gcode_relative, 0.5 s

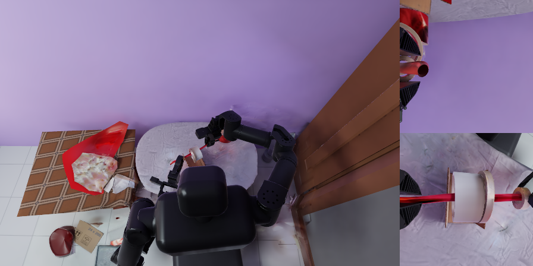R 449 -74 220, -12 25 -96, 92 40 -1, 10. L 378 95 207, 92 -38 -2, 4 3 100, 35. Camera -100 12 1440, 46 -3 -89, -10 -99 -2

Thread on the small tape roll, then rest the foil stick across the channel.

T1 G91 G1 X0.0 Y0.0 Z0.0 A0.0 B0.0 C0.0 S0.0
T2 G91 G1 X11.4 Y-25.4 Z-1.8 A0.0 B0.0 C0.0 S0.0
